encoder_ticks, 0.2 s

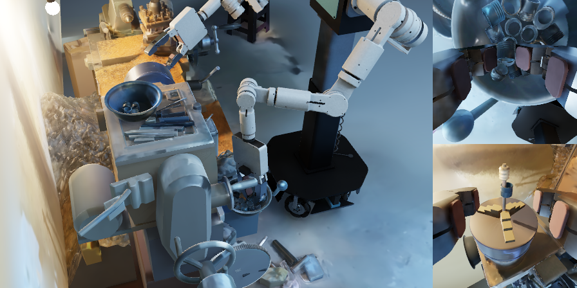R joints 139 -75 28 85 6 -45 -31, 817 -113 1002, 82 40 -40, -46 4 -89, 101. L joints -127 -78 125 -66 -20 100 -48, 578 524 704, -4 19 -98, 36 -91 -20, 27. Torso joints 332. Base. Head 0 35. Camera 1128 1803 2258, -22 -71 -67, -96 30 0
3628,1192,2364,3018,2113,1541,1697,101,603,1159,3473,1293,1821,3182,1505,27,332,0,0,2048,2048,2446

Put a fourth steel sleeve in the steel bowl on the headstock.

3628,1192,2364,3018,2113,1541,1697,101,600,1161,3471,1279,1819,3197,1503,27,332,0,0,2048,2049,2447
